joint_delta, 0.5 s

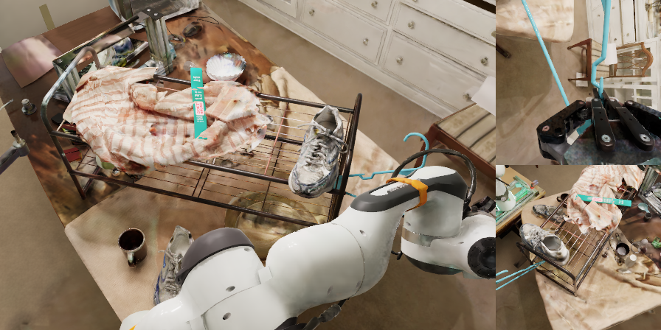R joints -63 20 23 -99 46 147 34, 617 -480 345, 74 -2 -67, 62 -36 70, 7. Camera -111 -265 1245, 57 26 -78, 42 -91 0

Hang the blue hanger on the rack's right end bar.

R535631569697508475271493
